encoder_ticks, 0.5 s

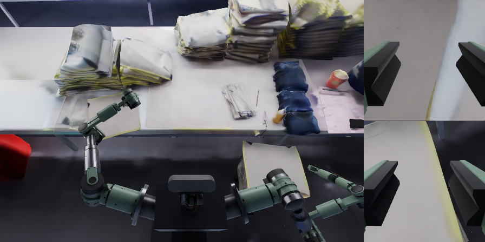R joints 71 -74 4 -99 58 107 -31, 229 -829 59, 58 -3 -81, -33 -92 -20, 43. L joints 16 59 -31 -78 -50 94 -77, 695 402 150, 42 19 -89, 42 -91 0, 49. Camera -165 28 1320, 52 0 -86, 0 -100 0
2855,1210,2098,919,2707,3264,1696,43,2234,2721,1691,1163,1477,3118,1172,49

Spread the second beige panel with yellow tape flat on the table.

2855,1210,2098,919,2707,3264,1696,45,2284,2758,1714,1316,1473,2967,1289,50
